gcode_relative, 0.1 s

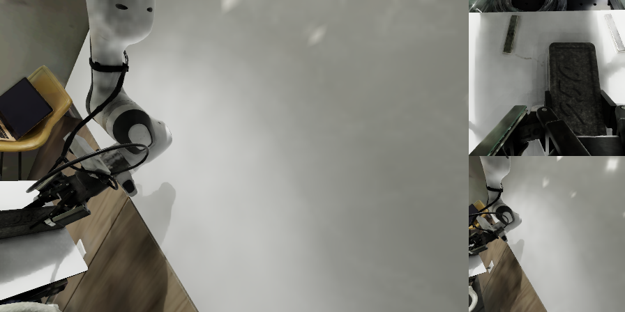R 338 28 77, -65 -8 -75, -10 99 -2, 49. Camera 139 -410 537, 84 48 -24, 53 -65 55

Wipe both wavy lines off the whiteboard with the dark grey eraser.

G91 G1 X0.0 Y0.0 Z0.0 A0.1 B0.0 C0.0 S8.8
